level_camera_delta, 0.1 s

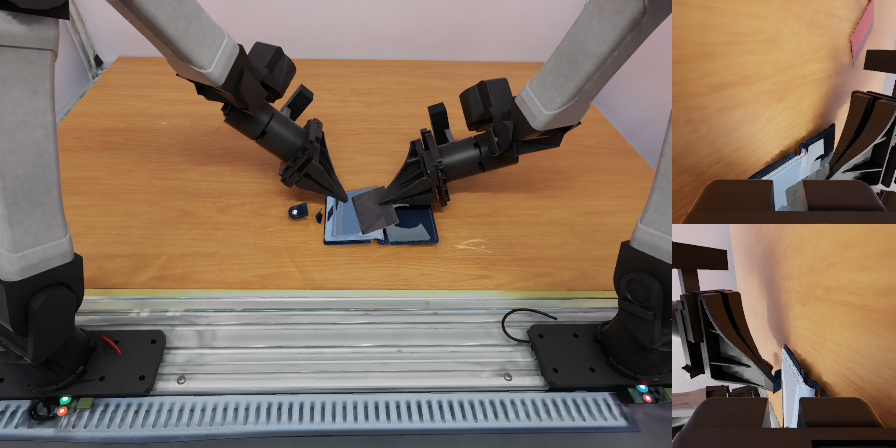R 81 390 432, -93 35 -3, 35 93 -3, 0. L 15 394 445, 78 63 -5, 63 -78 4, 0. Camera 425, 2 71 70, 100 -2 0

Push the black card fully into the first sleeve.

R501499501501504500500 L497503499502499504501
